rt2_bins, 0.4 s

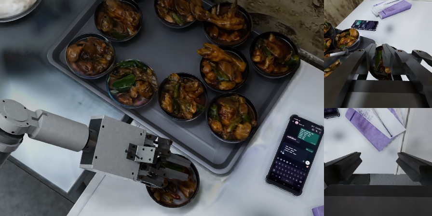R 406 -474 178, 3 1 -100, 0 -100 -1, 74. L 442 -69 97, 34 -66 -67, -92 -37 -11, 13. Camera 236 -162 1043, 29 19 -94, 55 -84 0

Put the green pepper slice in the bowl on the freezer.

0 128 128 128 128 128 128 0 129 128 125 128 128 128 218
